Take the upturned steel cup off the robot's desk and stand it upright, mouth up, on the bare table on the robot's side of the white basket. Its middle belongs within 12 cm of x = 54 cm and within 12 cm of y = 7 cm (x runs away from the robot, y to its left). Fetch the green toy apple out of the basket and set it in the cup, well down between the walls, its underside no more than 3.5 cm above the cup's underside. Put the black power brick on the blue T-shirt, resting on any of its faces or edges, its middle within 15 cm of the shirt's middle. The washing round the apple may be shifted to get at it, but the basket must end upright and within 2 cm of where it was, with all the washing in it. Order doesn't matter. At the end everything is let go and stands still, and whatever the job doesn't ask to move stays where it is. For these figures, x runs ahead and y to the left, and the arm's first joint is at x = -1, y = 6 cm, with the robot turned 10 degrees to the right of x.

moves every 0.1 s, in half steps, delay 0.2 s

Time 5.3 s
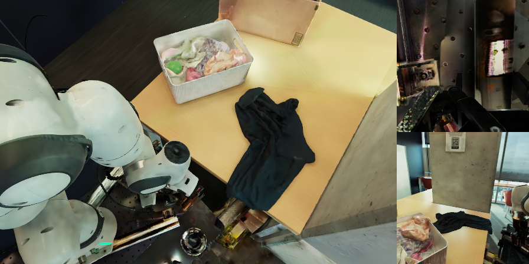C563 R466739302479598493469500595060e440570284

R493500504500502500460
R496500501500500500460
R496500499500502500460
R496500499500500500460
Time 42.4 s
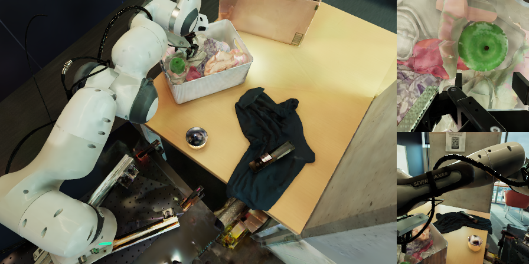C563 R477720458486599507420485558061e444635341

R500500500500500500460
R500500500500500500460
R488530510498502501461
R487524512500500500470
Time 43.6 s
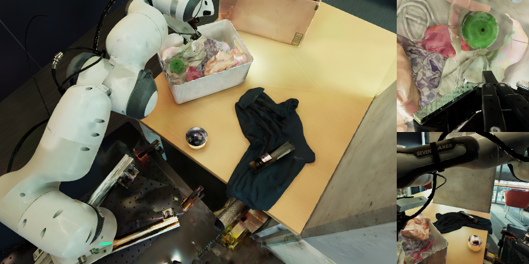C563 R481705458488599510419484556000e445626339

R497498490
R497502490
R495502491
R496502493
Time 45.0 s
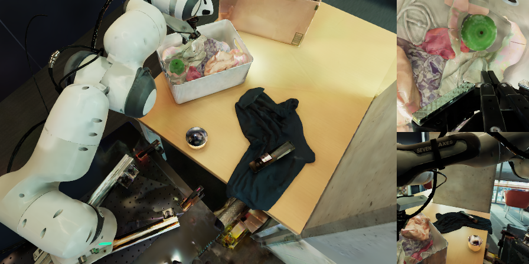C563 R480704457488599509419485557013e444624339

R449558485483500493540
R442568483481500491540
R453578483482500491532
R466582485486500490523
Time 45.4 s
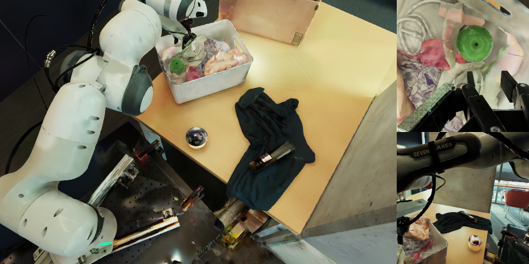C563 R473708455488599504419488558043e442624340

R486572490491500492515
R499560496496500493506
R509538503500500494500
R513524508502500493500
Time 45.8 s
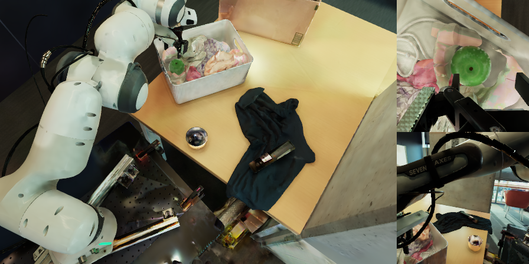C563 R466718452489599497419493559071e439626341

R512514511502498493500
R512512511502498493500
R510510512502498493500
R510510512502498493500
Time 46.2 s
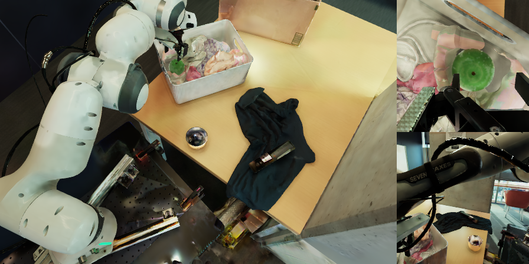C563 R466721452489599496420493559071e439627342

R507510510
R503510510
R500506508
R498502507
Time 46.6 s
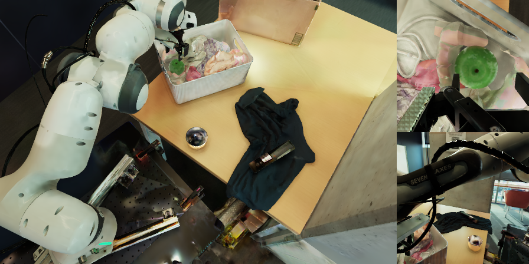C563 R467721452492600497419496559071e439627342

R500498506
R499498504
hold
hold
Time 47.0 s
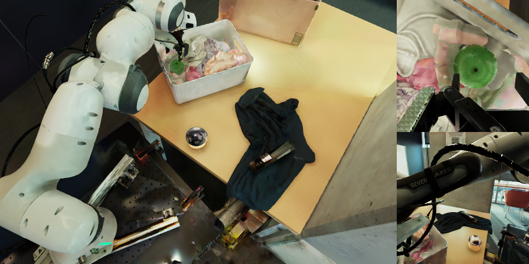C563 R467722453493600497419496558071e439628342

hold
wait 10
R501506496498502501509
R501514496498504501509
R503534495497510499507
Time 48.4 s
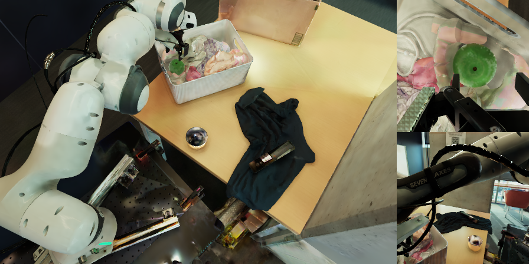C563 R467722453492600497419495559072e439629342

R505554494497514499500
R505568496499512496500
R509572501501510496500
R511552507503506495500
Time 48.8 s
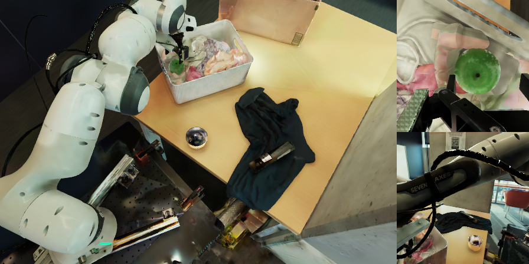C563 R467728451491599495422496563080e439631343

R512546511505504494500
R511538513505502494500
R511536513505502494500
R510534512505500494500
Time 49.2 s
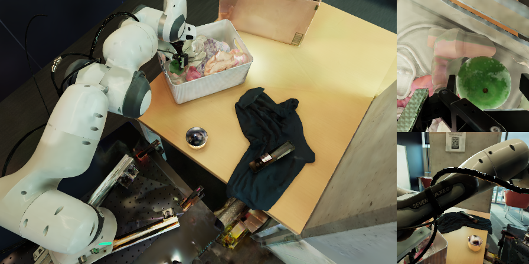C563 R466735450491599494424497564080e439635343

R510532512505500494500
R509528510
R509524510
R509522508503500495500
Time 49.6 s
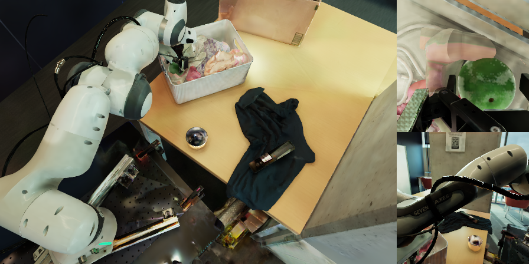C563 R466739450491599494424497565080e440637343

R508524506
R508528504
R508524504
R508520506
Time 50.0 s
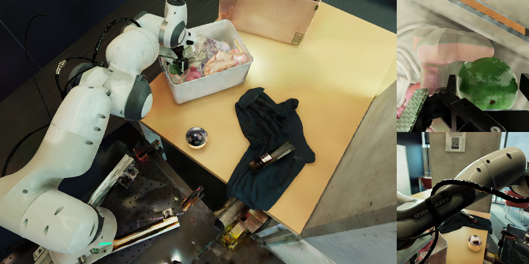C563 R466741450491599494424497565080e440638343

R508518506
R508516506
R508516506
R508516506
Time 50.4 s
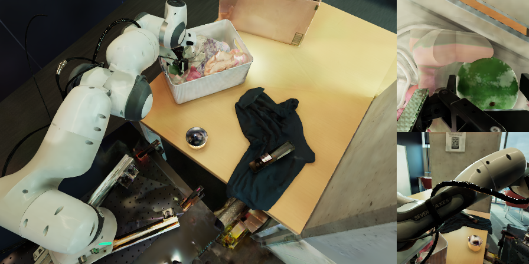C563 R466742450491599494424497565080e440639343

R508516506
R508514504
R507514502
R507512502
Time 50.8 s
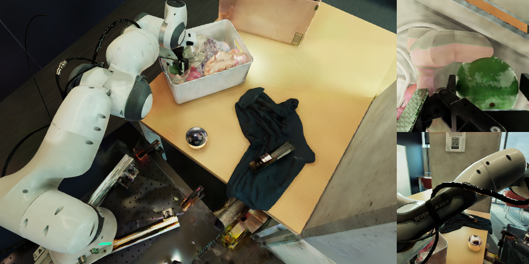C563 R467742450491599495424497565080e439639344

R507512502
R507512502
R507512502
R511512507
R514512512
R514512510
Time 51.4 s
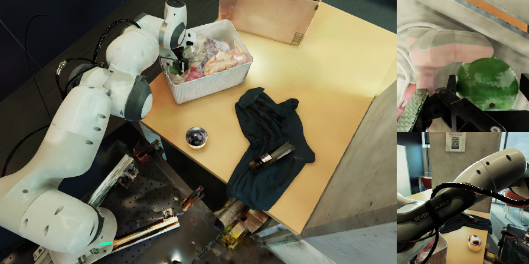C563 R467742450491600495424497565080e439639344

R512518505497500499500
R511522501e497550503
R511522501
R511520501
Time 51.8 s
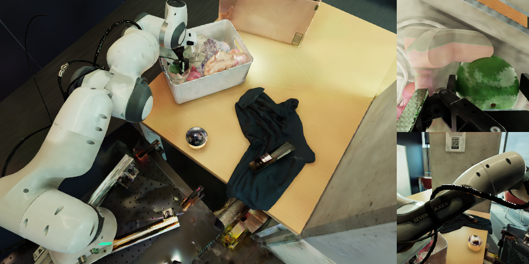C563 R467743451491599495424497565080e439642344

R511520501
R511518501
R510518499
R510518499
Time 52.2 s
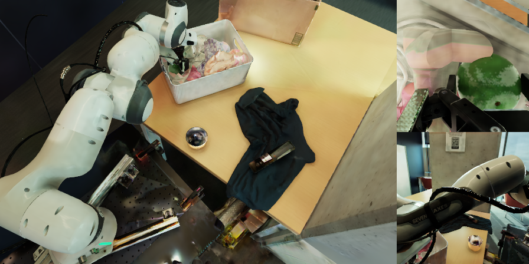C563 R467743451491599494424497565080e439645344

R510518499
R510518499
R510516499
R510516499
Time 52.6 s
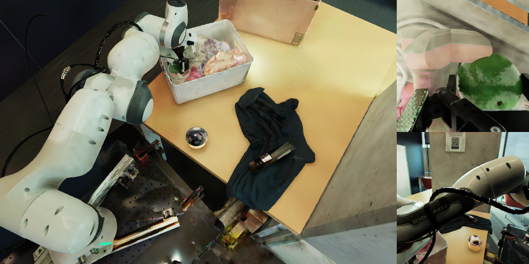C563 R467743452491599494424497565080e439645344

R510516499
R510514499
R512514498
R512512498
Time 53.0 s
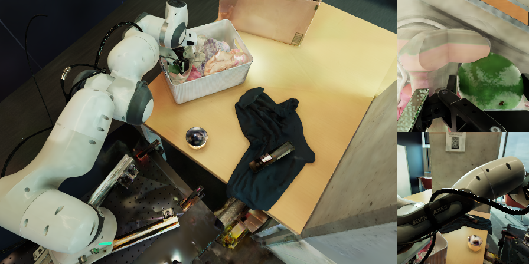C563 R467744452491599494424497565080e439645344

R512512498
R512512498
R511512496
R511512496
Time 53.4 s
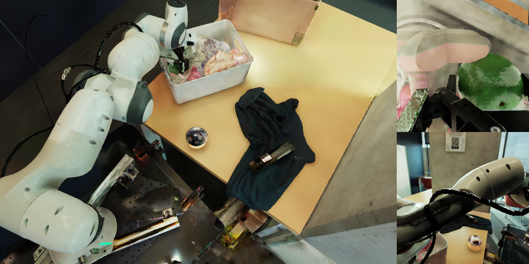C563 R467744452491599494424497565080e439646344

R511510496
R511510496
R511510496
R511510496
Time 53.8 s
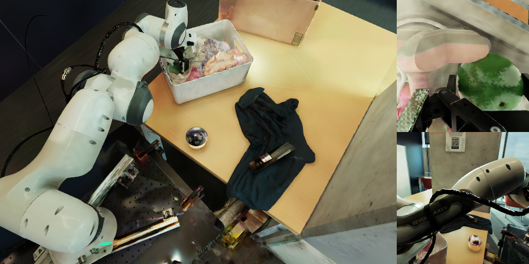C563 R467744452491599494424497565080e439646344

R511510496
R511510496
R511510496
R511510496
R511510496
R511510496
R511510496
R511510496
R511510496
R511510496
R511510496
R511510496
R511510496
R511510496
R511510496
R511510496
R511510496
R511510496
R511510496
R511510496
R511510496
R511510496
R511510496499500498460
R511510496499500498460
R511510496499500498460
R511512495499500498460
R511512495499500498460
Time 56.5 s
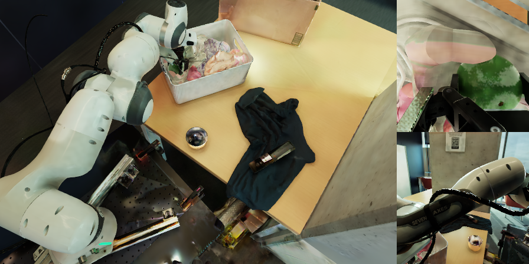C563 R467744452491599495424497565073e439646344

R511512495499500498460
R511512495
R511512495
R511512495
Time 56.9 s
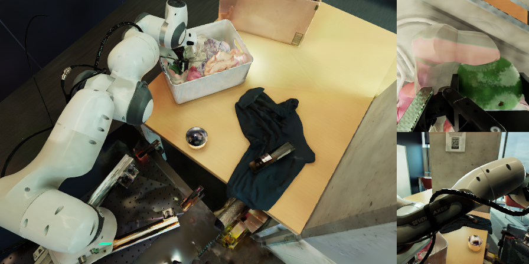C563 R467744452491599495424497565073e439646344

R511512495
R511512495
R511512495
R511512495
R511512495
R511512495
R511512495
R511512495
R511512495
R508494498
R504474501
R508450504500500500490
R511424507
R514390506502500499490
R516362503e505404490
R516326499504500501490
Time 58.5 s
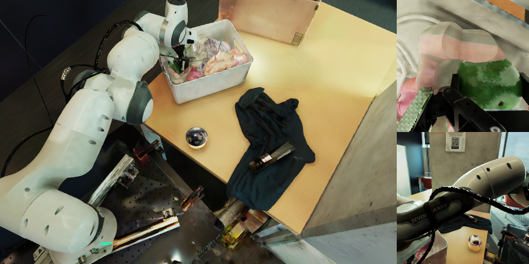C563 R468739453492600496424497565073e439643344

R512302492
R511300469501496502490
R507310450499494503490
R514360403496484501490
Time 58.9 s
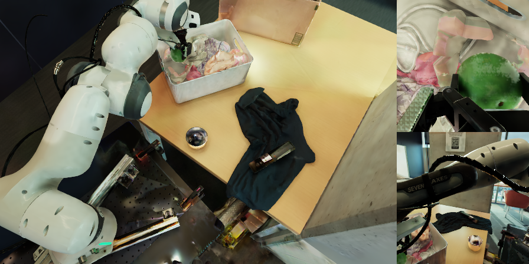C563 R472716457494600501424495565073e440632342

R521404361496474501490
R531448318496464499490
R533478284493460498490
R522514248487456500490
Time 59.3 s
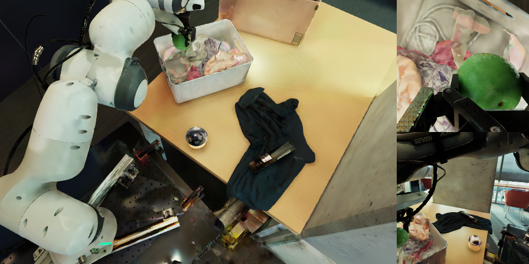C563 R478697452496600503421495561073e441615337

R505550222483454499490
R496580212484456501490
R491592209484460501490
R487606217484470503490
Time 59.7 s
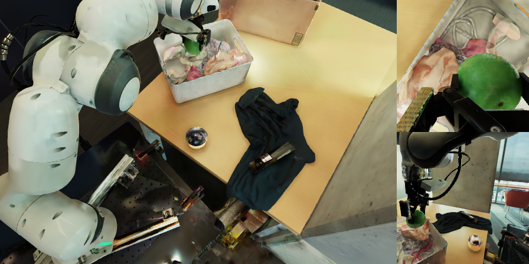C563 R492690429501600506410499544073e443593321

R488604240489478504490
R501584282496484501490
R512566310501490497490
R514548345503492497490
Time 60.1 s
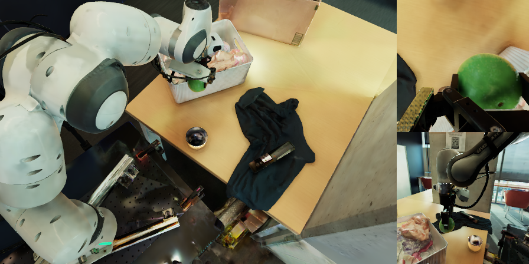C563 R495706398499600498406499535073e443583309

R509538369503494497490
R502520405
R497506430
R493492456
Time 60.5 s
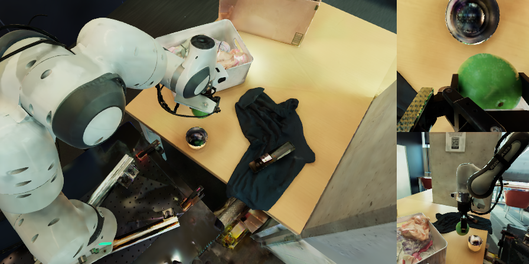C563 R499718377499600498406500533073e444579303

R491484471
R491480478
R492480482
R492482482
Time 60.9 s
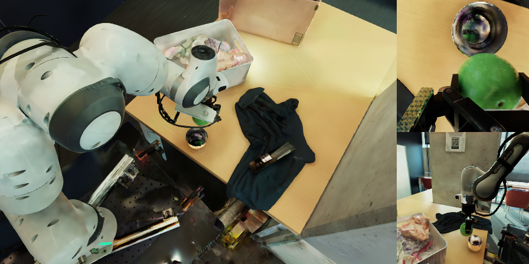C563 R499720372499600498405500533073e445579302

R492484482
R495488485
R497494490
hold
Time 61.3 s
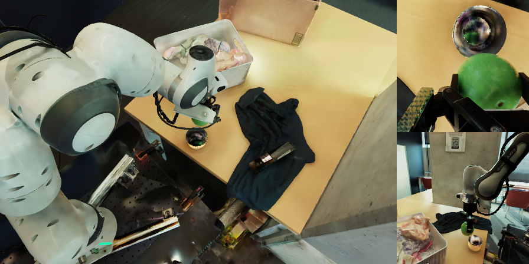C563 R498718370500600499405500531073e443577300

hold
R502504506
R502504506
R502504506
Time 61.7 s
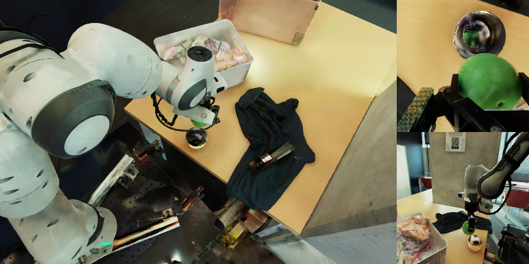C563 R498717369500600499405501531073e442576299

R502504506
R502504506
R502504506
R502504506
R502504506
R502504506
R502502506
R502502506
R501500504
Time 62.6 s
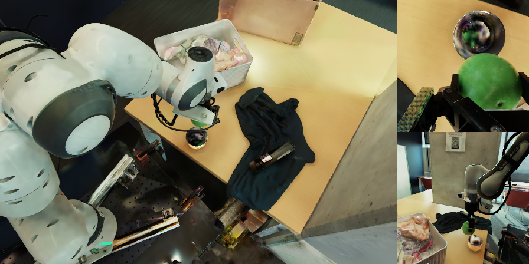C563 R498718369500600499405500531073e442576299

hold
hold
hold
hold
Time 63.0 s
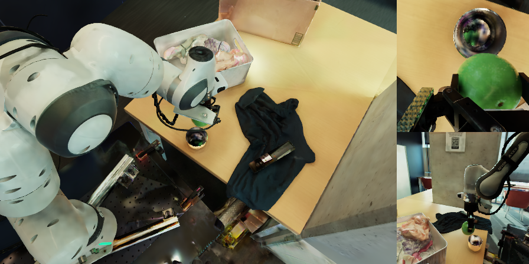C563 R498718370500600499405500531073e443577299

R495508489
R491516478
R484534457
R480550435
R480550431
R483554438
R488550454
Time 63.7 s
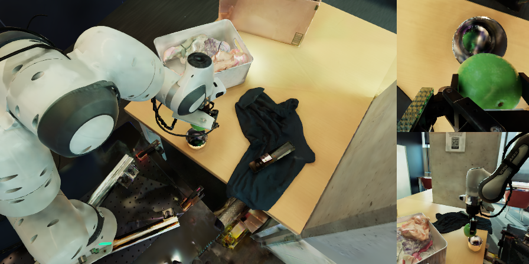C563 R496723364499600499405500531073e444577300

R490538468
R493538479
R498534486
R500532487
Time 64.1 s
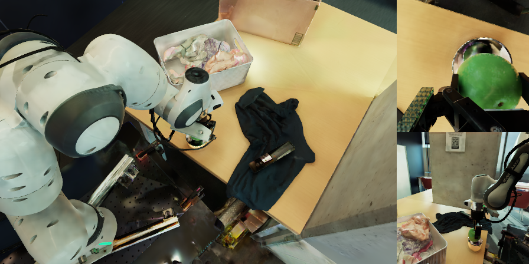C563 R495729360499600499405500531073e445579301

R501528489
R501524489
R501522491
R502520493
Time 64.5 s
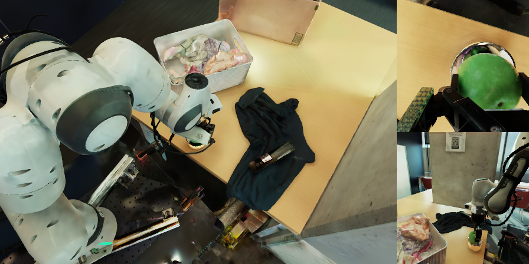C563 R494734359499600499405499532073e448581303

R502520493
R505518494
R505512494
R505508496
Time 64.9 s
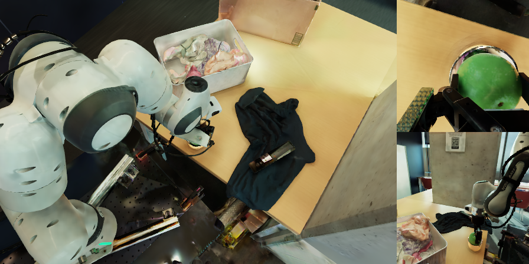C563 R494737359499600500405499532073e449582304

R505502496
R506500498
R505500496
R505500496
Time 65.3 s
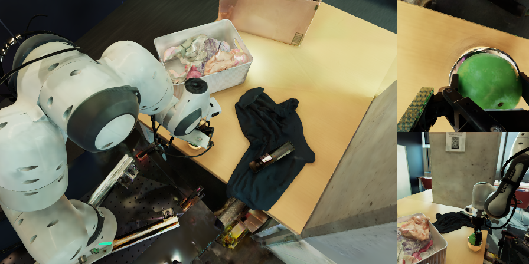C563 R494738359499600500405499532073e449583304

R505500496
R503502497
hold
hold
hold
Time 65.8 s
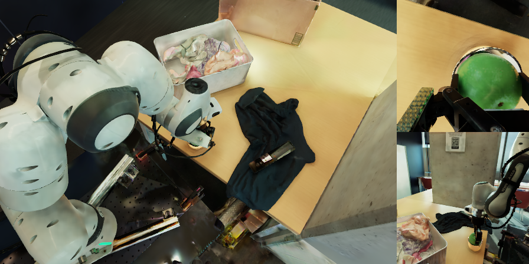C563 R495738358500600499405500530073e449583304

R497498499500502500516
R498496501500502500516
R498496501500502500516
R498494501500502500509
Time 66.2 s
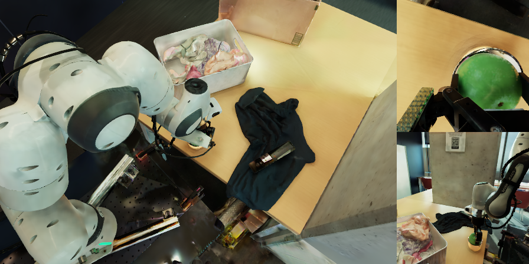C563 R495738358500600499405500530076e450583304

R498486501
R498480501
R498456501
R498432501
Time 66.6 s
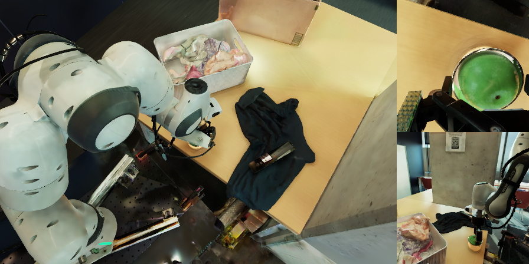C563 R495738358500600499405500531089e449583304

R495400497
R491378492
R486374490
R479382488
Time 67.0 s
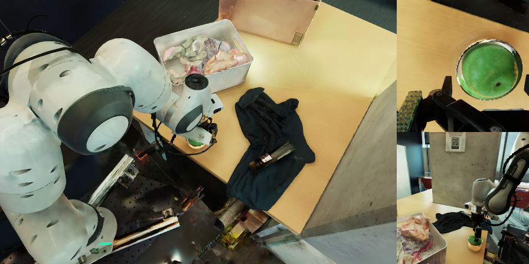C563 R497730360502600500405502531089e446579301

R474408485497502505500
R472434484498502507500
R472462484498502507500
R474478485499502509500
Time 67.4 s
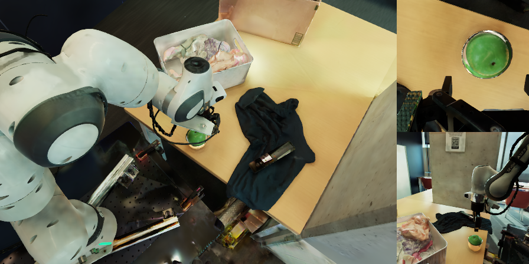C563 R498717360503600500405503530089e440574295

R475488487499502509500
R476490489500502508500
R476490491500502506500
R478490490500502506500
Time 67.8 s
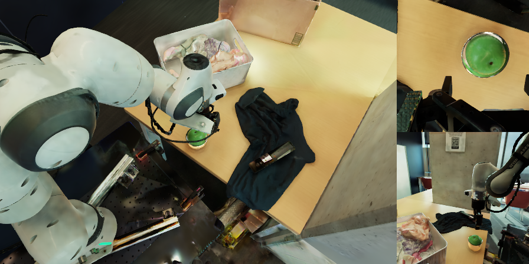C563 R498714360503600499405503530089e438572293

R481488491
R487488493
R494490495
R499496496
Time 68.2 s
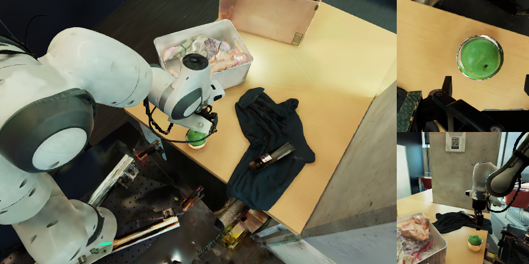C563 R495714359500600499405501532089e437572292

hold
R503504501
R501504504
R501504504
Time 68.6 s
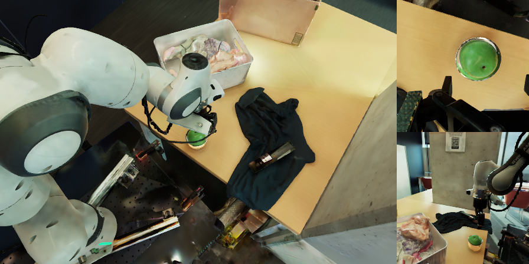C563 R495713358500600499405500531089e436571291

R503504503
R503504503
R503504503
R503504503
R503504503
R503504503
R503504503
R503502503
R503502503
R504500505
R504500505
R504500505
hold
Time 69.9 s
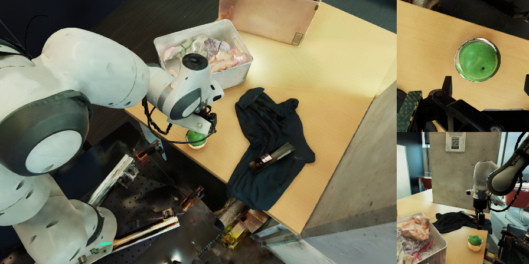C563 R495713358500600499405500531089e437571291

hold
hold
hold
hold
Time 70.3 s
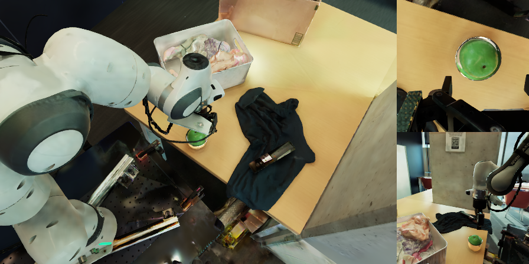C563 R495713358500600499405500531089e437571291

hold
hold
hold
hold
